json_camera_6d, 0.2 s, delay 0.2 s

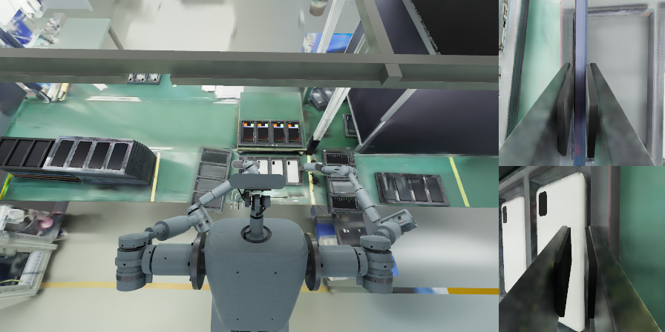R 338 18 1444, -55 -2 83, 80 26 54, 9. L -38 -2 1408, -11 2 99, 99 6 11, 8. Camera 1359, 1 -42 -91
{"right": {"position": [0.338, 0.018, 1.444], "rotation": [0.222, -0.966, 0.130, 0.802, 0.257, 0.539], "gripper": 0.009}, "left": {"position": [-0.038, -0.002, 1.408], "rotation": [0.062, -0.998, 0.030, 0.992, 0.065, 0.108], "gripper": 0.008}}

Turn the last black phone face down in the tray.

{"right": {"position": [0.338, 0.018, 1.444], "rotation": [0.221, -0.967, 0.130, 0.803, 0.256, 0.539], "gripper": 0.010}, "left": {"position": [-0.004, -0.001, 1.406], "rotation": [-0.028, -0.999, 0.028, 0.994, -0.031, -0.108], "gripper": 0.000}}
